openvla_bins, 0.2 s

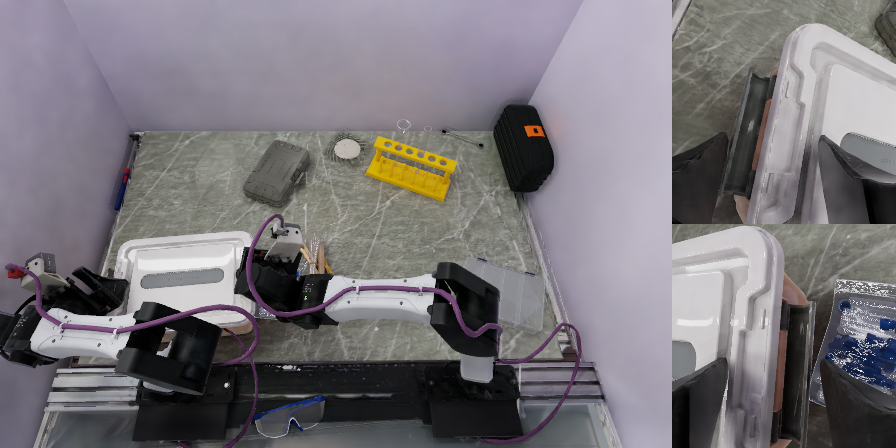R -171 103 887, -43 -40 81, 86 10 50, 68. L -467 134 850, -4 -51 86, 86 -46 -24, 68. Camera 965, 2 -52 -86

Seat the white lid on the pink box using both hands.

128 128 128 128 128 128 195 128 128 128 128 128 128 195
